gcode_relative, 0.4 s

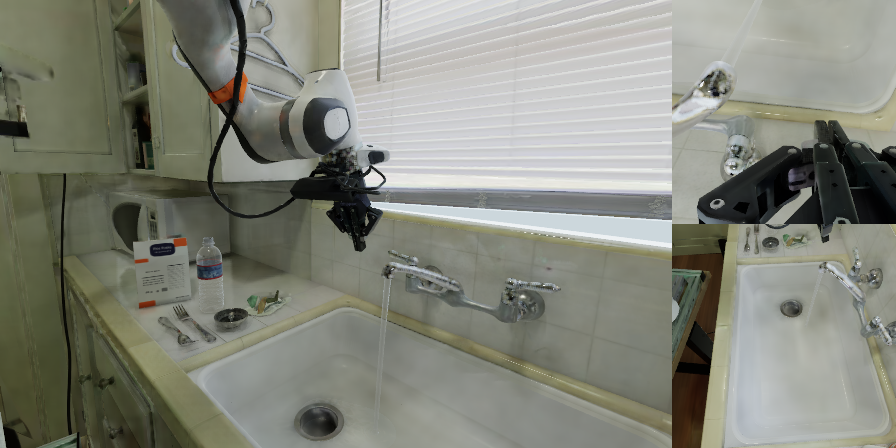R 586 172 398, 32 6 -94, -26 96 -3, 2. Camera 130 -351 567, 59 79 -18, 80 -60 1

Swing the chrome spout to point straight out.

G91 G1 X28.2 Y-45.5 Z-20.9 A1.4 B-2.5 C-3.7 S1.9
